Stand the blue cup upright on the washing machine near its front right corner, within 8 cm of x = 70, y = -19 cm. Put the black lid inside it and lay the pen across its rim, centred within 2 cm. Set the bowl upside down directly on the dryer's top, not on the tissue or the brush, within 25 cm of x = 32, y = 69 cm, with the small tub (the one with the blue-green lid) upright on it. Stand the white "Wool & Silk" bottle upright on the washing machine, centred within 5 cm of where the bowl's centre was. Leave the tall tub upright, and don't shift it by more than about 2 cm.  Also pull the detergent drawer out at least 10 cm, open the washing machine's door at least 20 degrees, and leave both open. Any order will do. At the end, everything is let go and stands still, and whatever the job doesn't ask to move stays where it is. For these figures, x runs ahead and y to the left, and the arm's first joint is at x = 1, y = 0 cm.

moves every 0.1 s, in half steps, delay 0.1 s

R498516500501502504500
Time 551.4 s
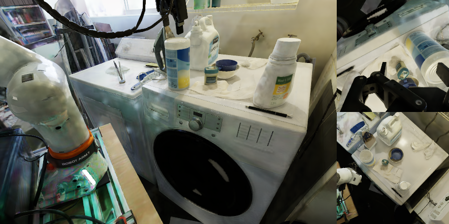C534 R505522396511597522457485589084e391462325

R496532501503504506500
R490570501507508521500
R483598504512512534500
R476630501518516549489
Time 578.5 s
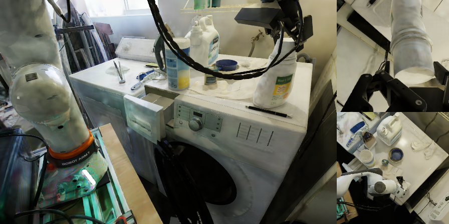C534 R595538382549587511478501597068e449461354

R498500500500500500460
R498500500500500500460
R498500500500500500460
hold
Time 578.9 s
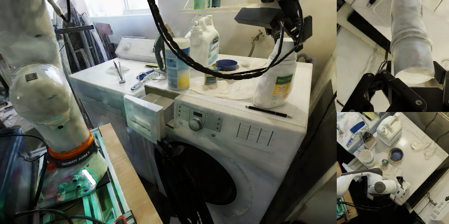C534 R595538382549587511478501597068e449461354

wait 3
R498482500
R498464500
R498450502
R499436504
R504434515
R511434524500498500490
R519440539500496498490
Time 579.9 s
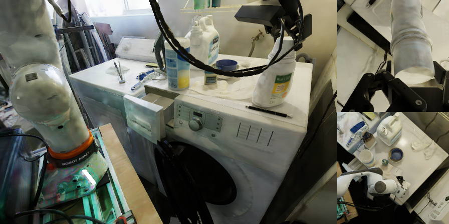C534 R595537384547587511477500597068e450461354

R528446552
R539452570501494496490
R550458583501492496490
R558460598503492496490
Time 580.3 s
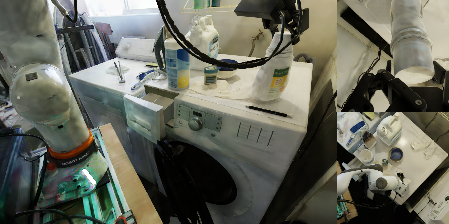C534 R596535392547587513473500596068e452463356

R560460609503490496490
R562462613503488496490
R562464611501488496490
R561464605501488496490
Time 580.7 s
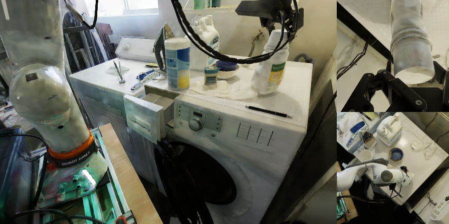C534 R602536407546587516468499595068e459468362

R558462598501488496490
R555458590501488496490
R550452581499490496490
R543452570499490496490
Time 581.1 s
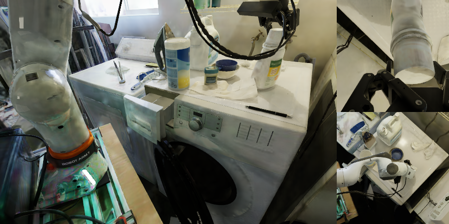C534 R607537419545588518463499593068e466474368

R538452561501492496490
R532458549501494496490
R527462540501494496490
R522474529501496496490
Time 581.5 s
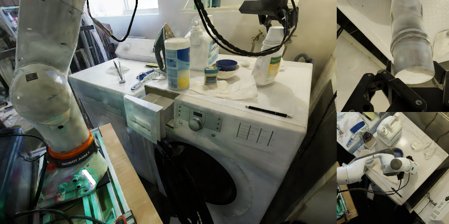C534 R611537426544588519461500592068e470479371

R517484522
R514490516
R512492514
R511498511
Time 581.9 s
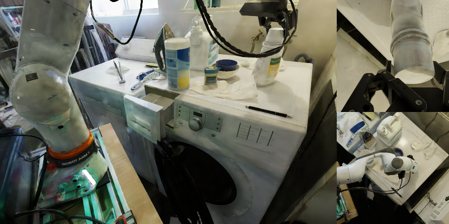C534 R611538427544588519460500592068e471480372

R511502511
R511502511
R511502511
R511502511501498496516
R511502511501498496516
R509502511501498496516
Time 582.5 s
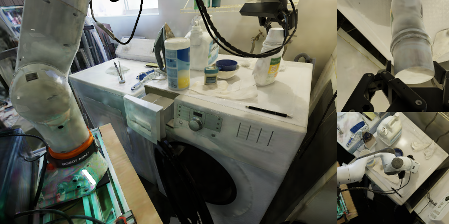C534 R612538428545587520460500592074e471481372

R507504509500498498511
R505504509
R503502506
R501500504
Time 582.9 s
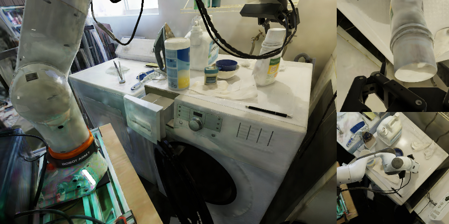C534 R613539429545587520459500591084e472481372

hold
hold
hold
hold
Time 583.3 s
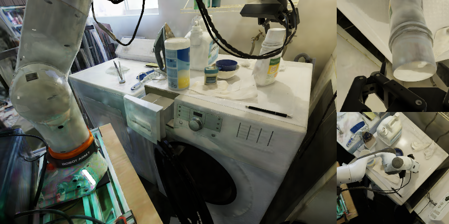C534 R613538429546587521459500591084e472481372

hold
hold
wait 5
R491486495
R483472492
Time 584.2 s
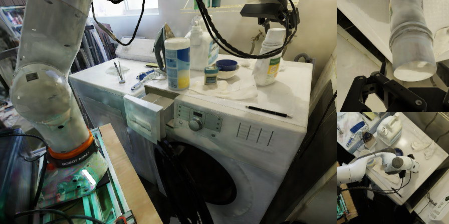C534 R613538429546587520459500591084e472481372

R475454489
R466442485
R456436482499500504500
R448438479497500506500
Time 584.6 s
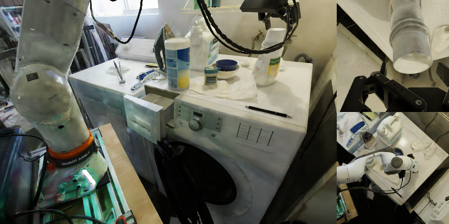C534 R611532428546587521459500591084e470479371

R430464479494502515500
R414488479489506525500
R390524490485508534473
R377548500481512540473
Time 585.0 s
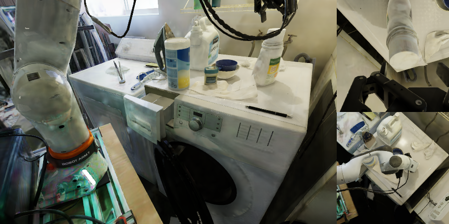C534 R601528427535592518459497591082e467476371

R376570520481512538460
R381582533481512536461
R398592543484510528462
R415598549485508524471
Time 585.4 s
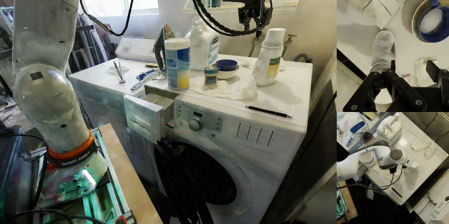C534 R583539434516598511462496592047e465476373

R445600537486506516480
R467596524484506512489
R487580506487506506500
R497564494489506505500
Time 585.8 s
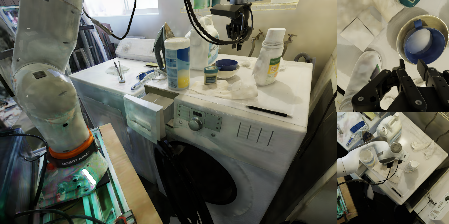C534 R575554441506600506462497593026e466479377

R503536490492506501500
R505514491494506497500
R507500493495506495500
R507496493497506496500
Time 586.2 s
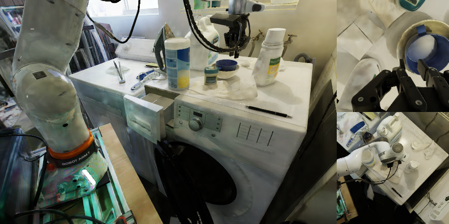C534 R574559440504600504462498593027e467481379

R507496493497506496500
R507496493497506496500
R505496495497504496500
R504496497
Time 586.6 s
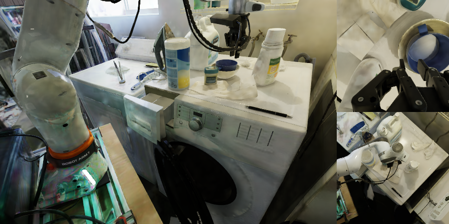C534 R575559439506600502464500593027e467481379

R502496498
hold
hold
hold
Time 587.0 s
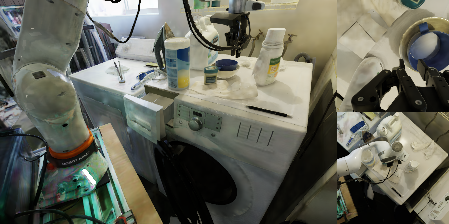C534 R576559439507600502465501594027e467481379

hold
R496502499
R496502499
R496502497
R496502497
hold
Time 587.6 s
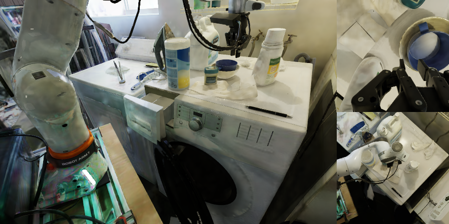C534 R575559439507600502465500594027e467481378

hold
hold
hold
R499516506
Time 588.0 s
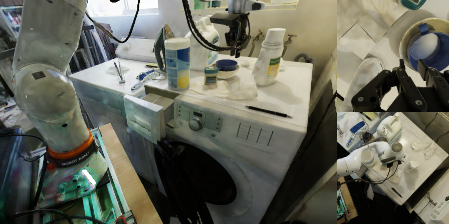C534 R575559439507600502465500594027e467480378

R499530508
R499546510
R501556510
R503558508
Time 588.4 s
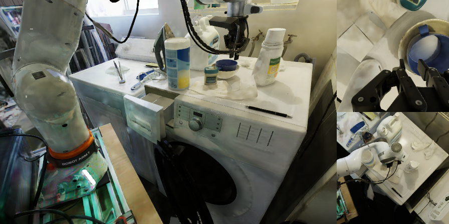C534 R574563440506600503464500593027e467480378

R507556507
R507550505
R509542505
R509536505
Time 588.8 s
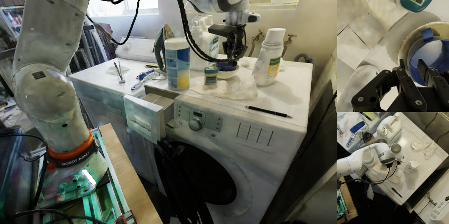C534 R574570440506600502464500593027e467481379

R509530505
R509522507
R509516507
R509510507
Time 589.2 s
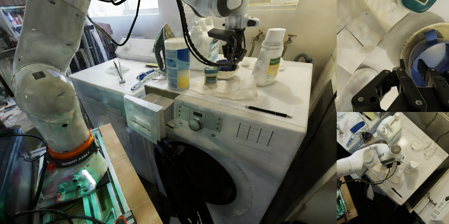C534 R574572440506600502464500593027e468482379

R509510505
R509508505
R509508505
R509506505
R507502505
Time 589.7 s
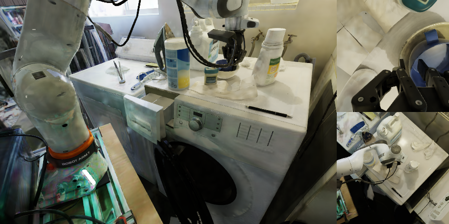C534 R574573440507600502464500593027e468482380

R505502505
R504502503
hold
hold
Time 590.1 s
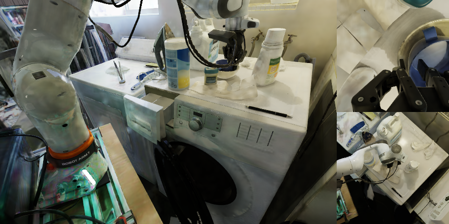C534 R575574441507600502464501593027e468483380

hold
R498498498
R496498497
R496498497
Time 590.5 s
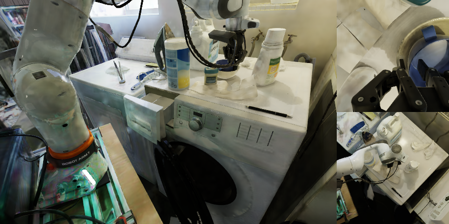C534 R576574441507600502465501594027e469484381

R496498499
R496498499
R496498499
R496498497500498502474
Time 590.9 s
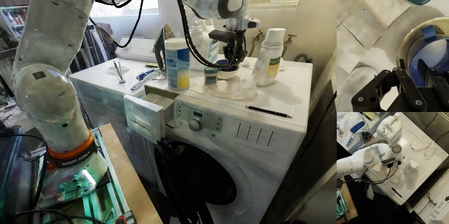C534 R575574441507600502465500594027e469484381

R496498497500498502474
R496498497500498502476
R498498500500498500485
R500498500500498500494
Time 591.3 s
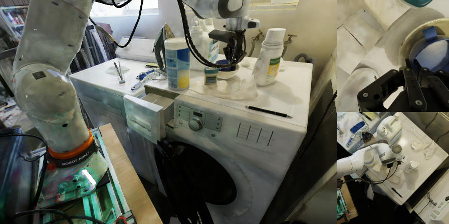C534 R575573441506600502465500594004e469484381

hold
R498504498
R498504498
R498504498
R498504498
